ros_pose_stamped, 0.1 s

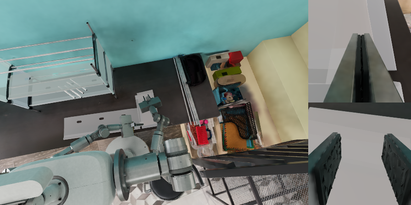R 475 -329 33, 73 13 -67, 17 -98 0, 34. L 254 -250 20, -1 -86 -51, -100 2 -1, 0. Camera 70 -319 1260, 27 -5 -96, -20 -98 0
right_pose: {position: {x: 0.4751, y: -0.3286, z: 0.0334}, orientation: {x: -0.909, y: -0.079, z: -0.407, w: 0.036}}
right_gripper: {position: 0.0336}
left_pose: {position: {x: 0.2541, y: -0.2496, z: 0.0200}, orientation: {x: 0.608, y: -0.620, z: 0.350, w: 0.352}}
left_gripper: {position: 0.0000}

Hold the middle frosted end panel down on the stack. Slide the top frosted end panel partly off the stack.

right_pose: {position: {x: 0.4749, y: -0.3292, z: 0.0278}, orientation: {x: -0.909, y: -0.081, z: -0.408, w: 0.035}}
left_pose: {position: {x: 0.2554, y: -0.2511, z: 0.0116}, orientation: {x: 0.609, y: -0.618, z: 0.351, w: 0.352}}
